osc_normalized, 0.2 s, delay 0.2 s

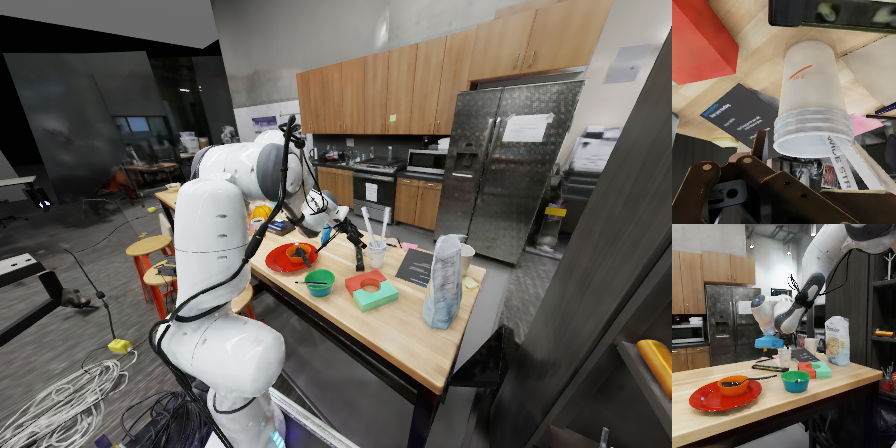R 653 -30 124, 35 -61 -71, 87 50 0, 88. Camera -127 -332 614, 79 44 -43, 46 -88 -6

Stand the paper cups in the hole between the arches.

[0.041, -0.069, -0.078, 0.000, 0.000, 0.000, -0.99]
